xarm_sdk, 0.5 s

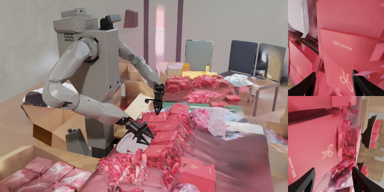R 518 -335 137, 86 -7 -50, 50 -5 86, 54. L 416 139 107, 11 -67 -74, -10 73 -68, 53. Camera 952 -1661 925, -31 89 -34, 94 34 0
right.set_servo_cartesian([518.2, -335.0, 137.0, 120.2, -0.7, 85.2])
right.set_gripper_position(506)
left.set_servo_cartesian([416.1, 138.6, 107.4, -137.3, 0.7, -171.8])
left.set_gripper_position(496)

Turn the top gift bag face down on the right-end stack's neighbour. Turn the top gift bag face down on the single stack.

right.set_servo_cartesian([518.0, -335.0, 136.7, 120.3, -0.8, 85.1])
right.set_gripper_position(511)
left.set_servo_cartesian([391.2, 146.5, 124.7, -136.3, -1.6, -168.4])
left.set_gripper_position(505)
